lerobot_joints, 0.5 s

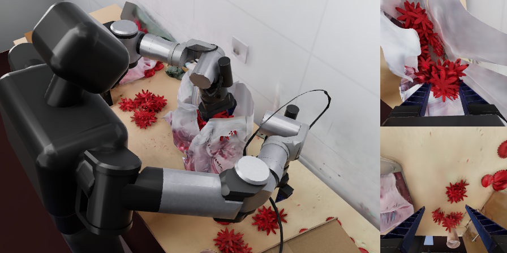R joints -73 -50 64 -62 -83 82 -67, 453 -270 117, 0 1 -100, 8 -100 -1, 103. L joints -90 26 -69 -65 73 80 -45, 490 -3 189, 24 2 -97, 93 -28 23, 61. Camera -114 -619 1141, 40 52 -75, 80 -61 0
{"right_j1.pos": -72.7, "right_j2.pos": -50.1, "right_j3.pos": 63.8, "right_j4.pos": -61.6, "right_j5.pos": -82.9, "right_j6.pos": 81.7, "right_j7.pos": -67.1, "right_grip.pos": 100, "left_j1.pos": -90.3, "left_j2.pos": 25.8, "left_j3.pos": -69.3, "left_j4.pos": -65.2, "left_j5.pos": 72.7, "left_j6.pos": 79.7, "left_j7.pos": -45.4, "left_grip.pos": 59}

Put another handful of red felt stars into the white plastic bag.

{"right_j1.pos": -72.7, "right_j2.pos": -50.1, "right_j3.pos": 63.8, "right_j4.pos": -61.6, "right_j5.pos": -82.9, "right_j6.pos": 81.7, "right_j7.pos": -67.1, "right_grip.pos": 100, "left_j1.pos": -82.2, "left_j2.pos": 16.4, "left_j3.pos": -69.5, "left_j4.pos": -48.9, "left_j5.pos": 65.8, "left_j6.pos": 70.6, "left_j7.pos": -37.8, "left_grip.pos": 20}
